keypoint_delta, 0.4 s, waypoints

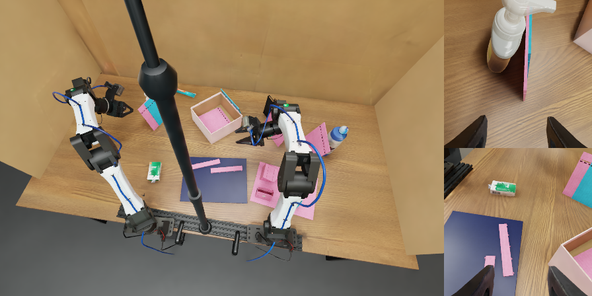R 76 774 456, -89 46 -1, -7 -11 99, 43. L -415 824 625, 49 75 44, 84 -29 -46, 45. Camera 1003, 1 89 46, 100 -1 0

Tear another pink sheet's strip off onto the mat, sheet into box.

R500498498501502497500500506 L504506504510494495504499501
